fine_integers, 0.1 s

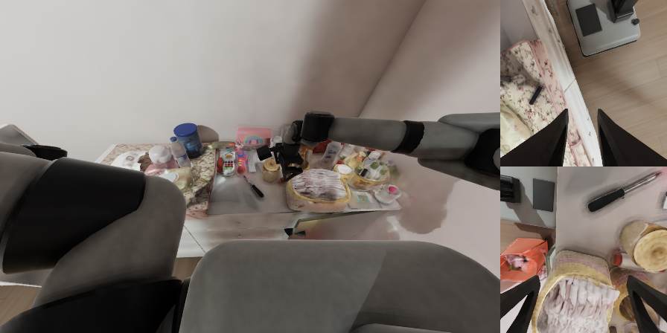R 441 -63 197, -2 9 -100, 98 18 0, 89. L 295 384 166, -11 -33 -94, -95 31 0, 29. Base. Camera 65 60 604, 70 0 -72, 0 -100 1
44099,-6300,19723,-19731,-23551,-886,8914,29500,38351,16648,16719,-22926,2951,2909,0,0,0

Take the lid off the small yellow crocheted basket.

44095,-6295,19720,-19728,-23552,-905,8914,29502,38346,16644,16722,-22923,2952,2993,966,109,-7
